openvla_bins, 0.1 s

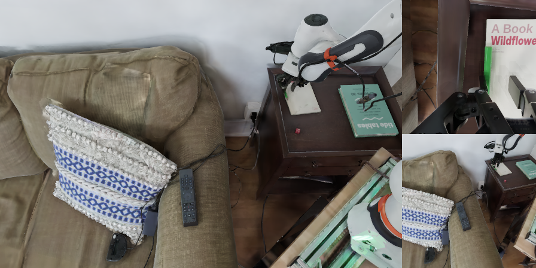R 363 -188 1163, 3 48 88, 99 -13 4, 32. Camera 965, 0 -47 -88

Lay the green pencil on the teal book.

128 128 128 128 127 128 93
